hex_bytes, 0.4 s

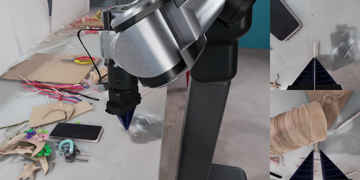R -67 508 965, 0 100 -1, 93 0 36, 18. L -27 482 596, 0 100 0, 70 0 71, 4. Camera 520, 0 50 87, 100 0 0

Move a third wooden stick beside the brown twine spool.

6E48CF6ED7F57FE8FAD15800800800800800800FFF
